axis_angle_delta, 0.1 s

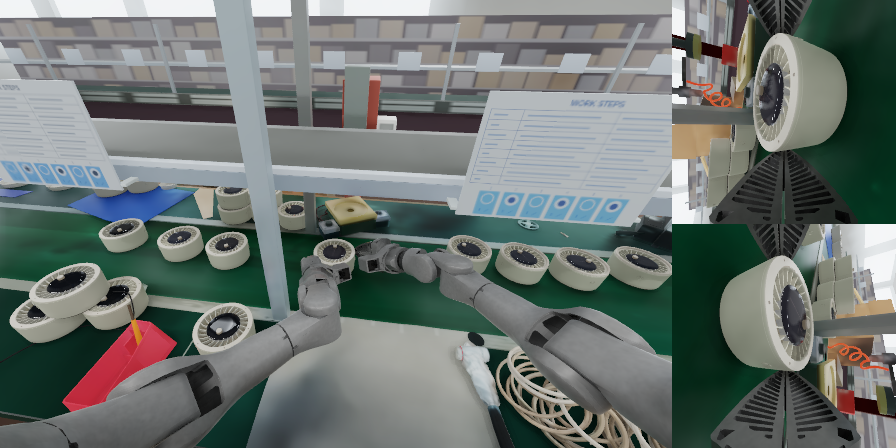R 630 -57 48, 75 47 -47, 45 17 88, 0. L 575 96 41, 87 13 -47, -44 -17 -88, 0. Base. Camera -116 24 649, 84 -1 -55, 0 -100 1

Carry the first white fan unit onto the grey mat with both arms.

right position: -0.2 -0.1 1.0; rotation: -0.83 -0.42 0.37 0.3
left position: -0.2 -0.3 1.0; rotation: -0.20 0.26 -0.95 0.4
base: 0.0 0.0 0.0
